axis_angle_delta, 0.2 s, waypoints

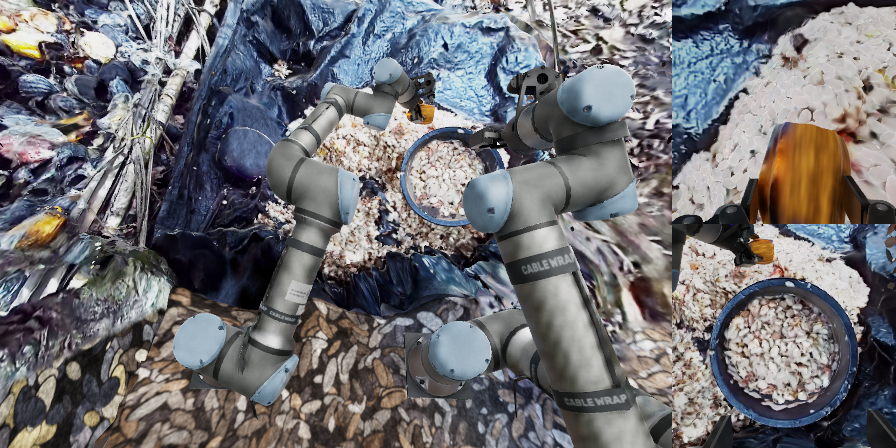R 375 -351 526, 50 -3 -87, -3 -100 1, 88. L 843 -289 200, 35 -50 -79, -93 -10 -35, 61. Camera -150 -32 1099, 50 3 -87, 4 -100 -1

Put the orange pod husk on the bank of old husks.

left position: 0.0 0.3 1.0; rotation: -0.13 -0.97 0.20 0.5; gripper: 2.0
